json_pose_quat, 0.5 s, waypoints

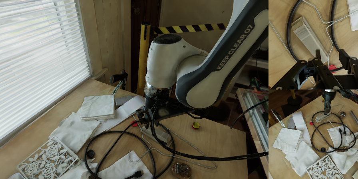R 498 94 107, 3 1 -100, 82 57 3, 40. Camera 472 479 600, 19 -74 -64, -97 -26 1
{"arm": {"position": [0.498, 0.094, 0.107], "rotation": [0.010, 0.463, 0.886, 0.012], "gripper": 0.040}}

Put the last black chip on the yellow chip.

{"arm": {"position": [0.679, 0.201, 0.086], "rotation": [0.001, 0.600, 0.800, -0.002]}}
